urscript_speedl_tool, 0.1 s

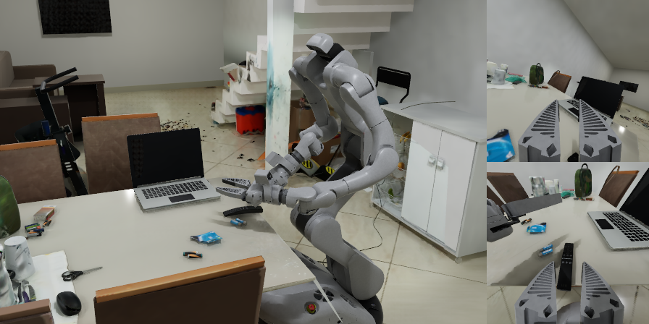R 39 787 1706, -72 64 -25, -33 0 94, 66. L -79 684 1613, -91 0 41, 40 -25 88, 49. Camera 843, 0 34 94, 100 0 0

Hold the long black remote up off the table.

speedl(in_tool([-0.023, -0.007, 0.042, -0.08, 0.00, 0.07]), a=5) # right
rq_move(113) # right
speedl(in_tool([0.000, 0.000, 0.000, 0.00, 0.00, 0.00]), a=5) # left
rq_move(148) # left
